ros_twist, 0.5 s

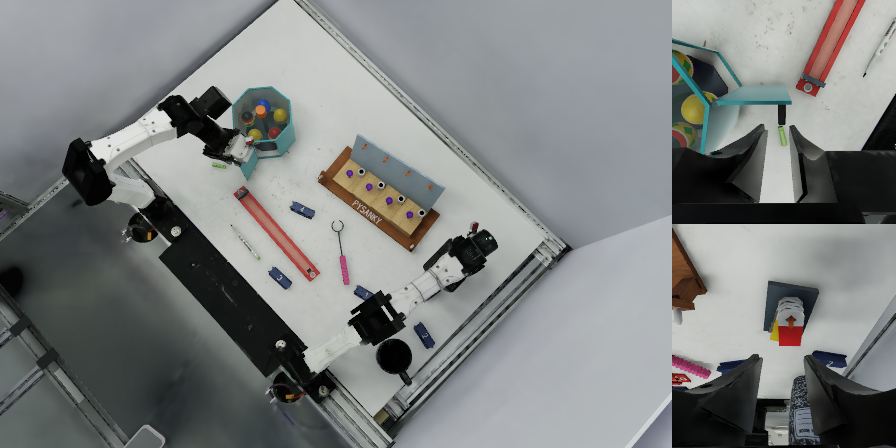R 424 -388 93, 2 1 -100, 1 -100 -1, 43. L 253 228 140, 17 -52 -84, -93 -35 3, 25. Camera 116 -321 1487, 15 16 -98, 72 -70 0

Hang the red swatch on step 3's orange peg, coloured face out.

right_twist: {linear: {x: 0.001, y: 0.000, z: -0.002}, angular: {x: 0.00, y: 0.00, z: 0.00}}
right_gripper: {position: 0.042}
left_twist: {linear: {x: 0.001, y: 0.001, z: 0.001}, angular: {x: 0.00, y: 0.00, z: 0.00}}
left_gripper: {position: 0.026}
